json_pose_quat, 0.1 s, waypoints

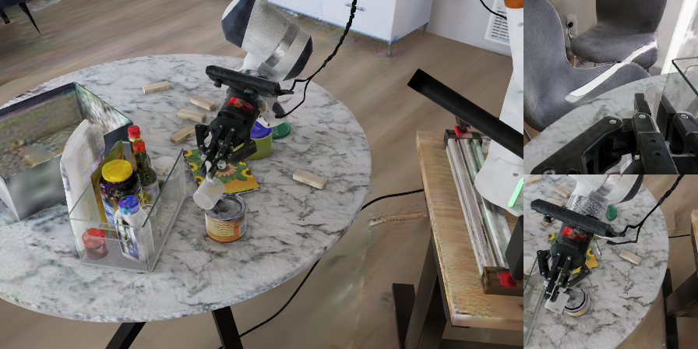R 613 177 173, 31 88 -36, 95 -31 5, 13. Camera 425 992 814, 8 -78 -62, -99 -10 -1
{"arm": {"position": [0.613, 0.177, 0.173], "rotation": [0.314, -0.662, -0.494, -0.468], "gripper": 0.013}}

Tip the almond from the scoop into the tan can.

{"arm": {"position": [0.599, 0.157, 0.167], "rotation": [0.364, -0.623, -0.398, -0.567], "gripper": 0.000}}
